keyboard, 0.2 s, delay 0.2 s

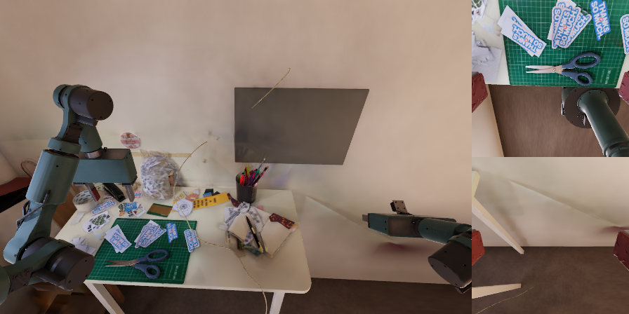R 422 527 415, 3 70 72, 100 1 -5, 86. L -331 446 427, -1 100 0, 100 1 -1, 86. Base. Camera 678, 0 59 81, 100 0 0

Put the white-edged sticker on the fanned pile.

B 10 -2 -0.3
